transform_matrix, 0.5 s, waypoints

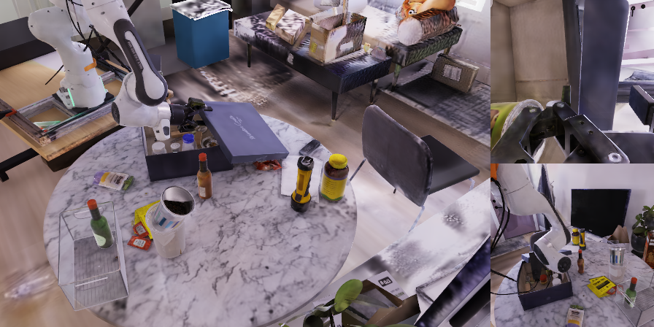R 518 181 156, 26 89 -37, 28 29 91, 63. Camera 1427 -648 972, -50 57 -65, 75 66 0
matrix: -0.925 0.279 0.258 0.518 0.338 0.294 0.894 0.181 0.174 0.914 -0.366 0.156; gripper: 0.063

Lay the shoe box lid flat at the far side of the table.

matrix: -0.925 0.278 0.258 0.522 0.336 0.284 0.898 0.185 0.177 0.918 -0.356 0.150; gripper: 0.017
